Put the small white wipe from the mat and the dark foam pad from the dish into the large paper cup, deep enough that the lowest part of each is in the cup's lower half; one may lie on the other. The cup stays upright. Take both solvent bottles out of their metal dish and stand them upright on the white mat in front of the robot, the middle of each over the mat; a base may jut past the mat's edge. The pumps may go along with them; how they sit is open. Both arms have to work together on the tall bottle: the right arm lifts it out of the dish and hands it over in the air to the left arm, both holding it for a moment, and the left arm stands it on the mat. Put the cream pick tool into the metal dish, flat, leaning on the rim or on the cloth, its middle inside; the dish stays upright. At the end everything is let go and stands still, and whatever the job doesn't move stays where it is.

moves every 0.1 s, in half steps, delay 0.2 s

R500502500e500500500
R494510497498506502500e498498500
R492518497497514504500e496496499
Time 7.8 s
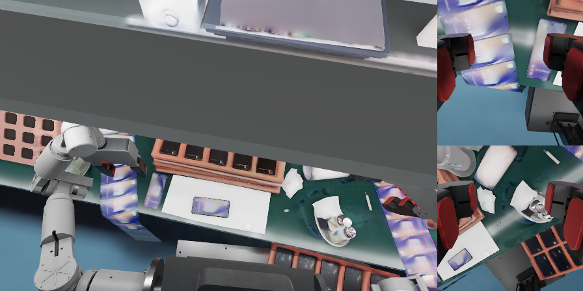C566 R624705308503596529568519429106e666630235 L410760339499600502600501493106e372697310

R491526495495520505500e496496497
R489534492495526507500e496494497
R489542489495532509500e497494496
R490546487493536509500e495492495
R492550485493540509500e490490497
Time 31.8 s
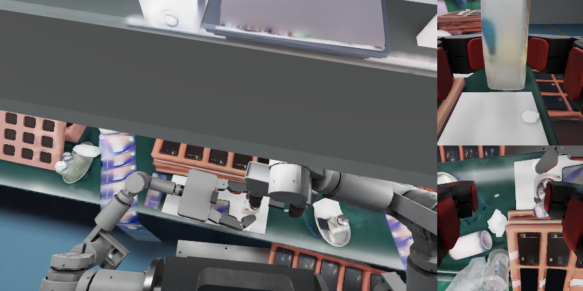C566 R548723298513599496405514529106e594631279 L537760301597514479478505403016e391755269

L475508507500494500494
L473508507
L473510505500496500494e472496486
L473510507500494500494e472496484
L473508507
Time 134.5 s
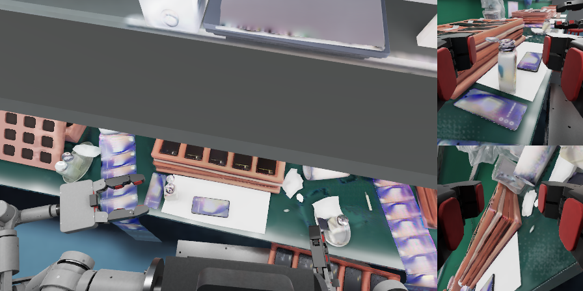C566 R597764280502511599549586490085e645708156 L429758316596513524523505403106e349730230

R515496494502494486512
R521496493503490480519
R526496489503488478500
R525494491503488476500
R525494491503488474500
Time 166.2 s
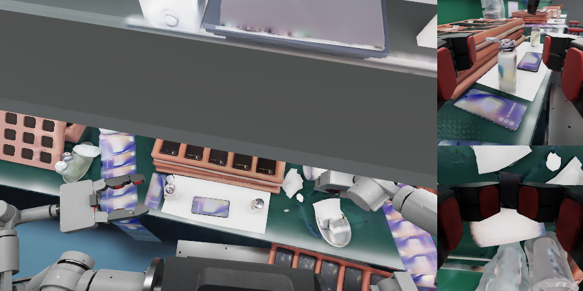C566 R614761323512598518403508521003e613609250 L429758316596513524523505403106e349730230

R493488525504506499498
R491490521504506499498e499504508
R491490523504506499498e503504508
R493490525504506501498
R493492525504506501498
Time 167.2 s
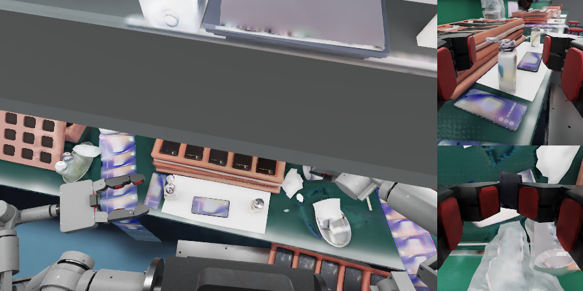C566 R610755337516595525406507533003e609611254 L429758316596513524523505403106e349730230

R491494525504506499498
R491496523504506499498e500508516
R493496525504506499498e506510519
R493496525504506501498
R492496527504506501498
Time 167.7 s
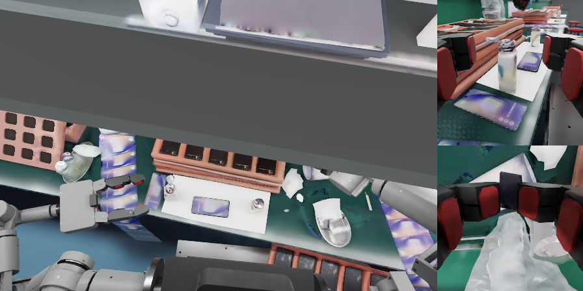C566 R608753344518594528408506539003e608612258 L429758316596513524523505403106e349730230

R491498525502506498498
R491498525502506498498
R491498525504506499498e506512519
R493496525504506499498e512512520
R493498525504504499498
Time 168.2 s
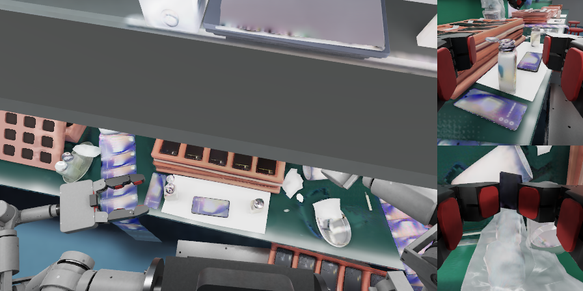C566 R606752351521593531411505545003e605615262 L429758316596513524523505403106e349730230

R491500525504506501498
R491500525504506501498
R490500527504506499498
R490500527504506499498e507518525
R491500525504506499498e516518528
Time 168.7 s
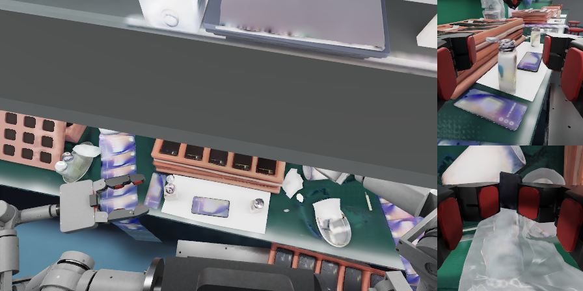C566 R605751358523591533414504550003e605618266 L429758316596513524523505403106e349730230

R495498526504506499498
R493500525502506500498
R491500523502506500498
R491500525504504499498
R491500525504504499498e505520525
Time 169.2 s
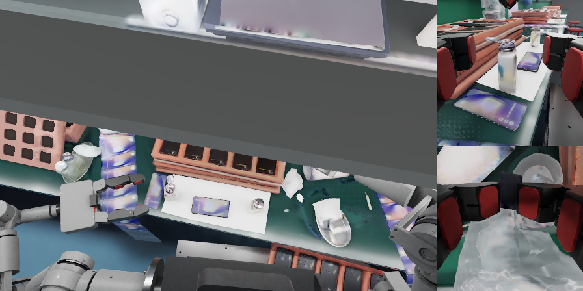C566 R602750366525590535417502555003e605622272 L429758316596513524523505403106e349730230

R491500525504506499498e510524528
R492500527504506501498
R493500525504506501498
R491500523502506498498
R491500525502506498498e497528526
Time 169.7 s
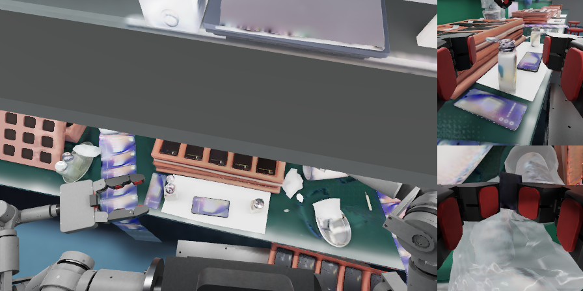C566 R601749373528588538420500560003e604627277 L429758316596513524523505403106e349730230

R491502523e505528527
R491502521502502500498
R493502519
R492502517502502500498
R492502517e503526521
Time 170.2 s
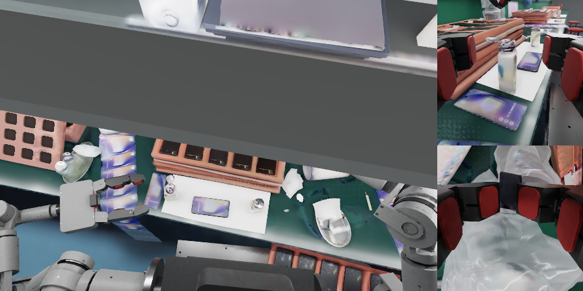C566 R599749379530587539423499563003e602633282 L429758316596513524523505403106e349730230

R494500515500502500498e509530523
R498500514
R495502509
R495502509
R495502507
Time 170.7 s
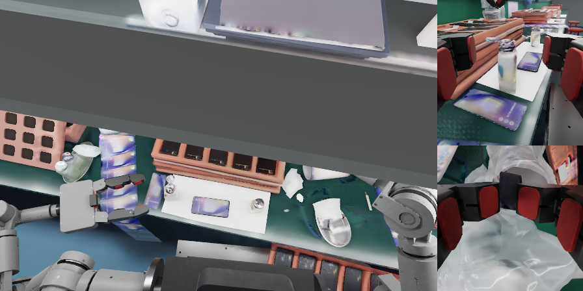C566 R599749384531587539424498565003e602637286 L429758316596513524523505403106e349730230

R495502507e504522515
R495502507e506524515
R497504506
R497502506
R496502503
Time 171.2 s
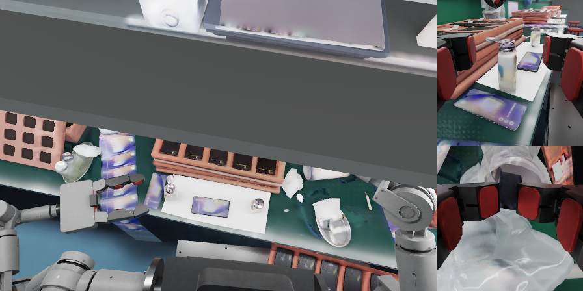C566 R597749386531587539424498564003e602641288 L429758316596513524523505403106e349730230

R496502503
R496502503e505520511
R496502503e506522513
R497502504
R498502502
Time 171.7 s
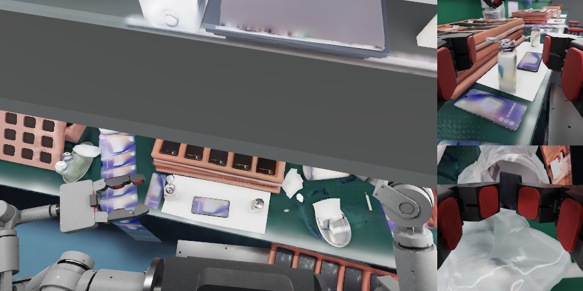C566 R596749388531587539423498564003e602643290 L429758316596513524523505403106e349730230

R496502501
R496502503
R496502503e501518508
R496504501e503518510
R494504503
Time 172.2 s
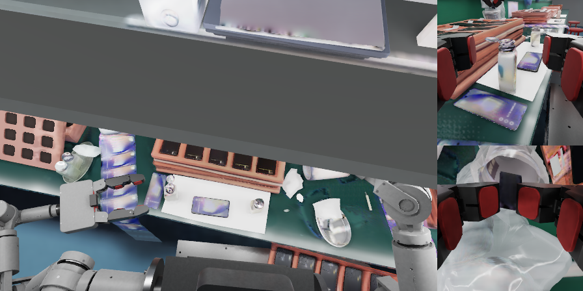C566 R596748389531587539423498564003e602645291 L429758316596513524523505403106e349730230

R497502504
hold
R496502497
hold
Re503512506
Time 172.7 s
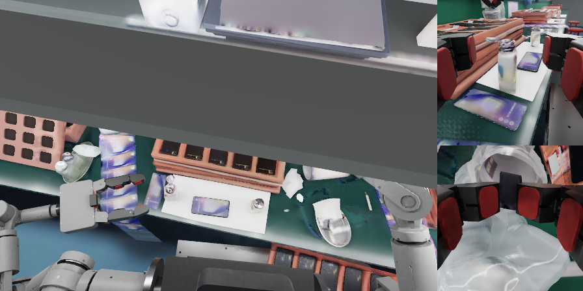C566 R597749390531587539424498565003e603648292 L429758316596513524523505403106e349730230

Re503512506
hold
hold
hold
hold
R500500502500502498533
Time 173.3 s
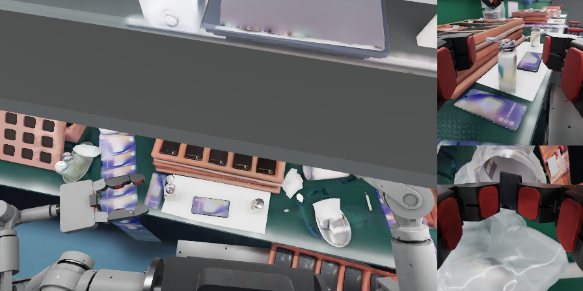C566 R596749389531587539423498564003e603649292 L429758316596513524523505403106e349730230

R500500502503502496533
R500496500502500498531
R498492498500500500507
R495486495500502500511e496506501
R493480493500502500525e496504501
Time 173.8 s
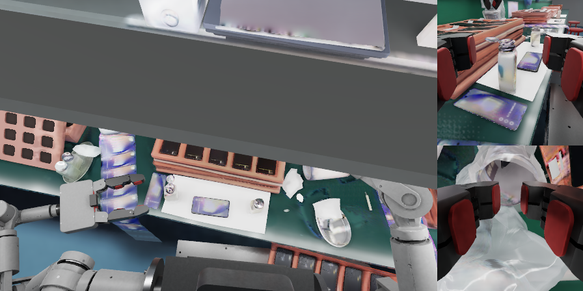C566 R596749389532586539424499564034e602649292 L429758316596513524523505403106e349730230

R490464487500500498540
R484452482500500498540
R483444480500500500520
R483442478500500500527
R489466489500502498507
